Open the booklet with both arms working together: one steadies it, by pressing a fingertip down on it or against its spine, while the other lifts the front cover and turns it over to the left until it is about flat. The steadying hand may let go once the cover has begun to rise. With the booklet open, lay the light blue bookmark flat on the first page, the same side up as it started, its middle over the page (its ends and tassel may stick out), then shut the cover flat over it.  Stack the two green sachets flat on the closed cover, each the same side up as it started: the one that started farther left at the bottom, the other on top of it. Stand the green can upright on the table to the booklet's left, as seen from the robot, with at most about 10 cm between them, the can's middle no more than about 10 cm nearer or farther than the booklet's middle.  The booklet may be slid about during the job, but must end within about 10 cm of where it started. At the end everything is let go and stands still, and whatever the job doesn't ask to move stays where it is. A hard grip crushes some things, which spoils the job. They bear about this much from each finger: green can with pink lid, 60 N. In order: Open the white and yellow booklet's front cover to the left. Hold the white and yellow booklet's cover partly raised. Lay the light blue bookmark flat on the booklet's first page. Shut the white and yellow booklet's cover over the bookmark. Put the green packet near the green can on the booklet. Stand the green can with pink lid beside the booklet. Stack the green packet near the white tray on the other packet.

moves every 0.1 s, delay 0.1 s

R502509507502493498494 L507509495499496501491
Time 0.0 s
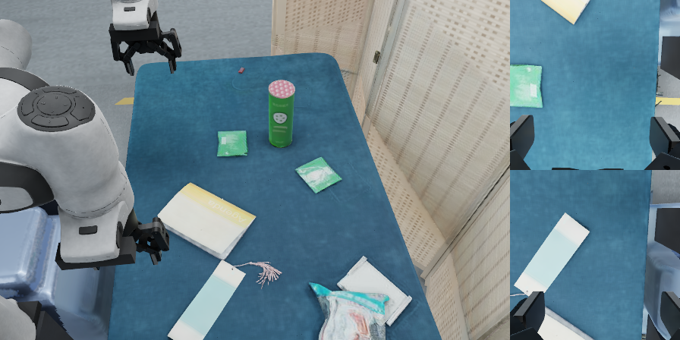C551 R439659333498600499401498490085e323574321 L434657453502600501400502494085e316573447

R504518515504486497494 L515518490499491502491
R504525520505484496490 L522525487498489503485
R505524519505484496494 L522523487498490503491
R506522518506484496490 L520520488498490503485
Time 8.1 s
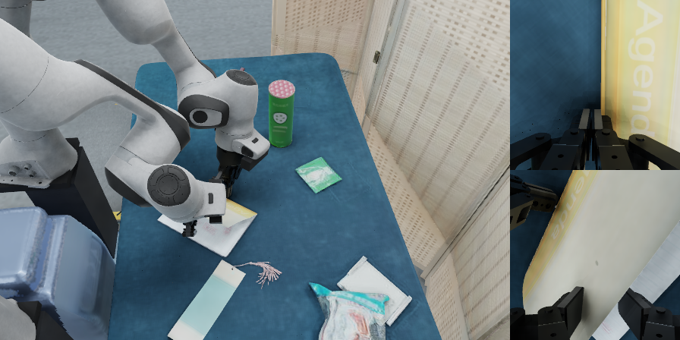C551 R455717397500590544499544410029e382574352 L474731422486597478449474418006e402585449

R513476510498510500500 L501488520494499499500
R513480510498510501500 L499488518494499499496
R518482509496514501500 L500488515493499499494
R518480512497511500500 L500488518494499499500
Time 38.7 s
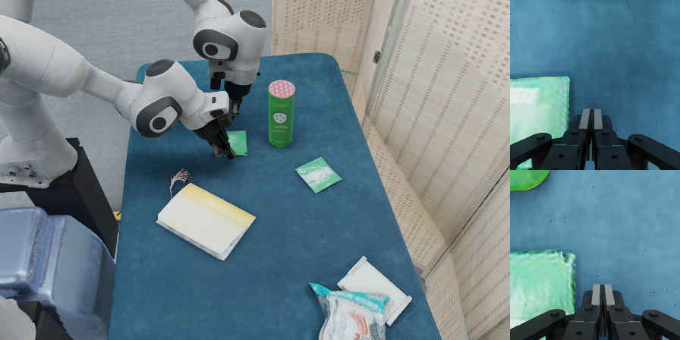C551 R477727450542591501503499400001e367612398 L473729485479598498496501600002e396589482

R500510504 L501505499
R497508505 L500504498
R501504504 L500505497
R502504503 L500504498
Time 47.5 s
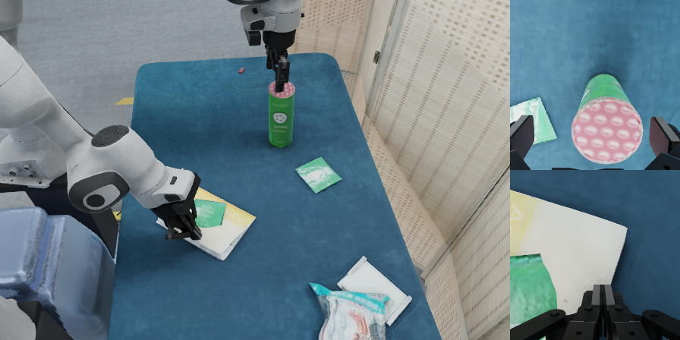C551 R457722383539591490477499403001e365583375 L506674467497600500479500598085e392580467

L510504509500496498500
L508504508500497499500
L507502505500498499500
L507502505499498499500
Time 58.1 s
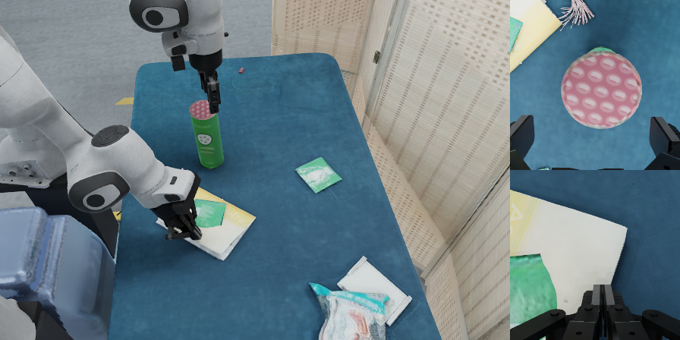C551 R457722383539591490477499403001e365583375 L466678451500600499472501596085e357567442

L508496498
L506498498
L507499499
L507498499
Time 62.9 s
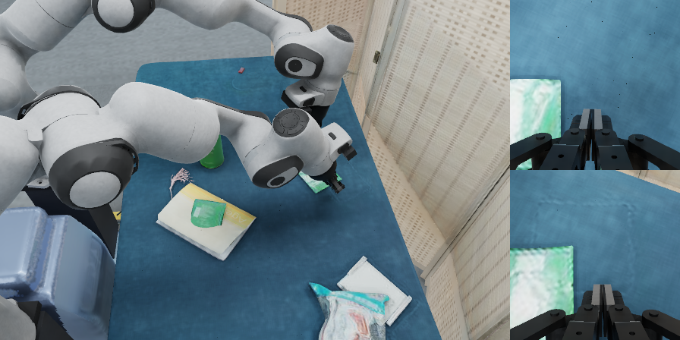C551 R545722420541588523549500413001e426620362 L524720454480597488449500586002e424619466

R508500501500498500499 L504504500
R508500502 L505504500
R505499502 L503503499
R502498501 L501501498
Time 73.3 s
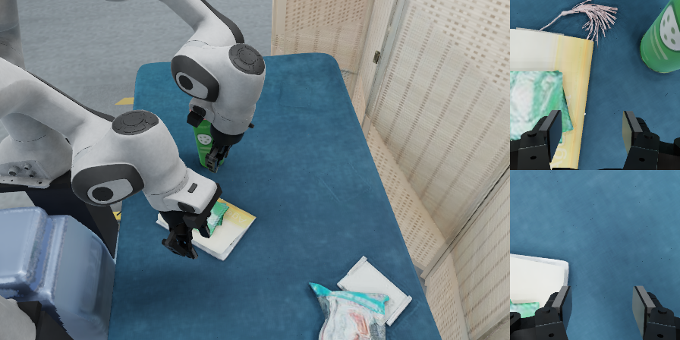C551 R463700363519598490457499410054e361571352 L470698422478597510543501590055e388576452

R506494490503500505510 L502489500500499501510
R502497494502500504522 L501494499500500501522
R501497494501500503520 L502495499500500500520
R503496492502500503521 L503493499499500500520
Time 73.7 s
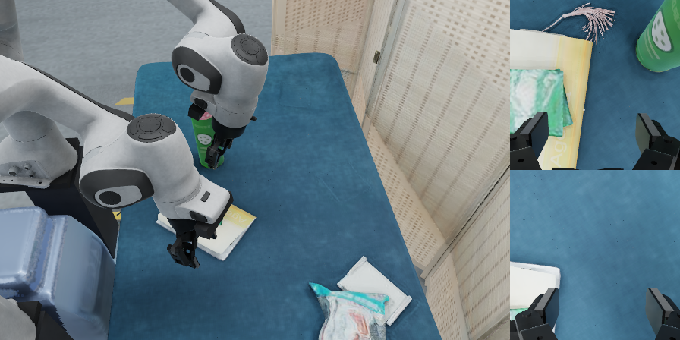C551 R465698358514599492457499410070e363569349 L471694422478597510543500590073e386575452

R503497495502499503515 L501493500499500500512
R501498497502499503507 L500495500
R501498496501500503500 L501496500
R502498495 L501496499
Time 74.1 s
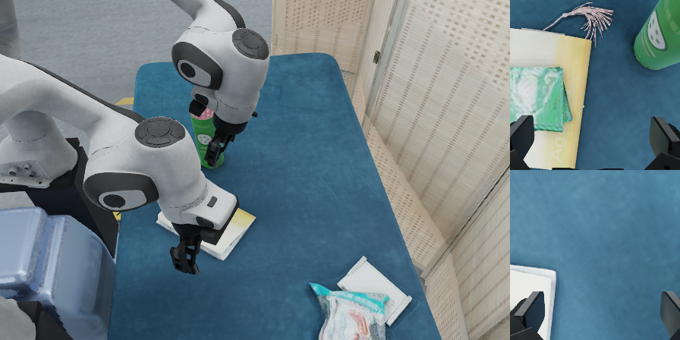C551 R467696356511599494457499410085e364569347 L472692422478597510543500590085e386575452

R502498495501500503500 L501495499
R501499497 L500496499
L500498499
R499502501
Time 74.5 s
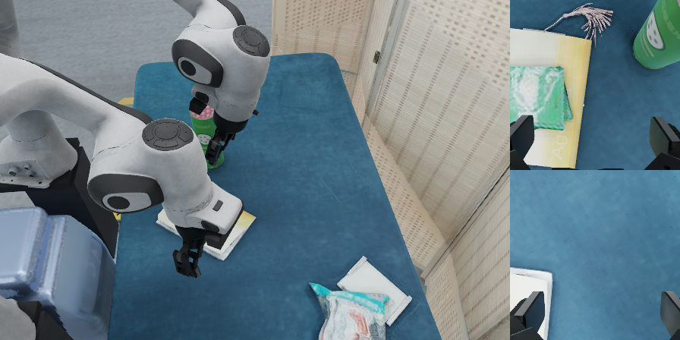C551 R468695354509599495457499410085e365569347 L472691422478597510543500590085e385574452

R498502501
R499502501
hold
hold
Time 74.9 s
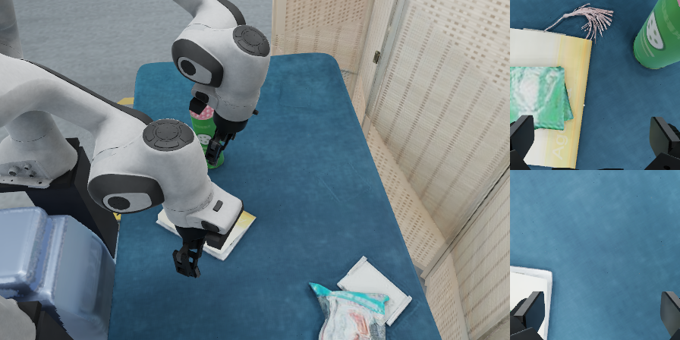C551 R467695355508600495457499410085e365569346 L472690422478597510543501590085e385574452

hold
hold
hold
hold
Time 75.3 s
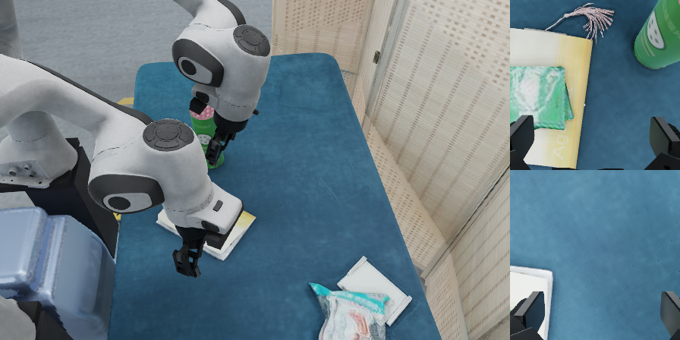C551 R467695355508600495457499410085e365569346 L472691422478597509543501590085e385574452

hold
hold
hold
hold
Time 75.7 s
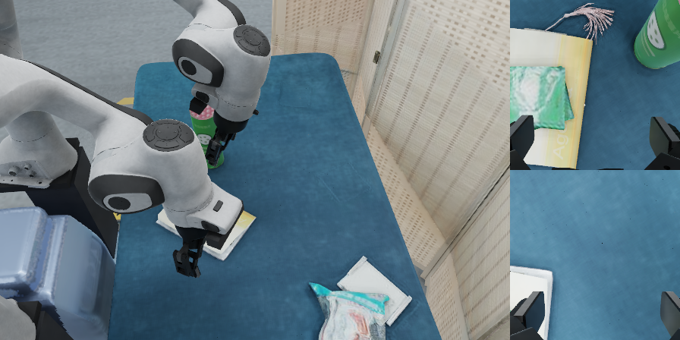C551 R467695355508600495457499410085e365569346 L472691422478597509543501590085e385574452

hold
hold
hold
hold
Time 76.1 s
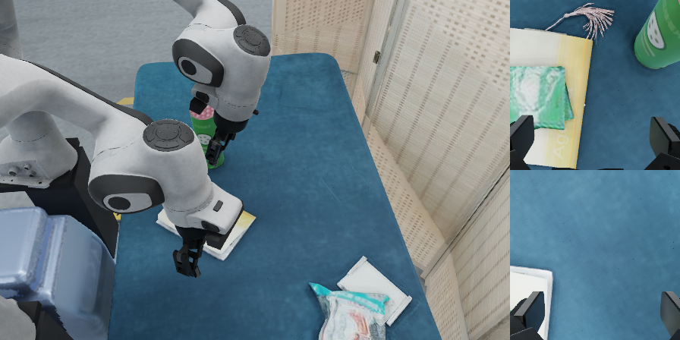C551 R467695355508600495457499410085e365569346 L472691422478597509543501590085e385574452

done
